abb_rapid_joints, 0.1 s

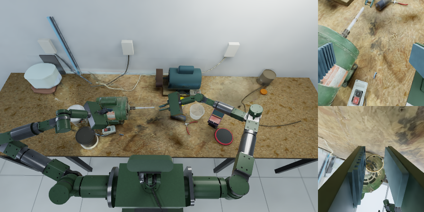R joints -3 64 -13 -77 142 38 95, 543 -54 84, 4 82 -57, -96 -13 -26, 20. L joints -34 29 3 -133 -111 54 -14, 381 233 258, 33 -63 -70, -88 -47 0, 86. Camera -105 -18 1169, 52 -2 -85, 1 -100 2
T_ROB_R: MoveAbsJ [-3.4,63.7,-12.6,-77.4,141.5,38.2,94.9], vmax, fine, tool0;
T_ROB_R: g_MoveTo 20.5;
T_ROB_L: MoveAbsJ [-34.3,28.8,2.6,-133.1,-111.0,54.3,-13.9], vmax, fine, tool0;
T_ROB_L: g_MoveTo 86.0;

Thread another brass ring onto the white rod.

T_ROB_R: MoveAbsJ [-4.2,63.6,-12.2,-78.1,142.5,35.2,97.4], vmax, fine, tool0;
T_ROB_R: g_MoveTo 0.0;
